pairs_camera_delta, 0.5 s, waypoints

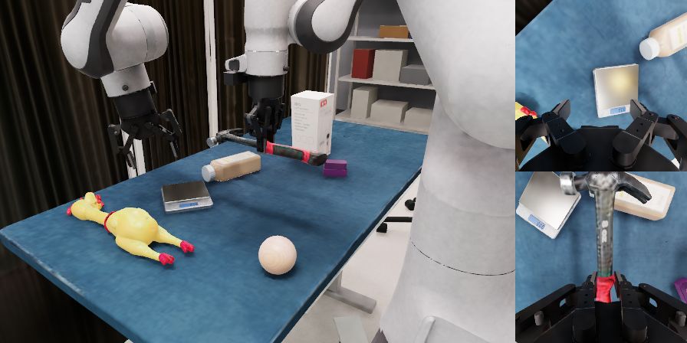R 18 -63 831, 0 92 40, 57 -33 75, 23. L -228 -26 819, 22 89 39, 95 -29 12, 85. Camera 390, 0 -92 -38

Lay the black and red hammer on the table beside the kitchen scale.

R: position x=-16 y=-54 z=+53 rotation rx=-0.9 ry=+0.4 rz=+0.3 grip=-23 | L: position x=+26 y=-15 z=+16 rotation rx=+7.8 ry=+11.3 rz=+4.7 grip=-1
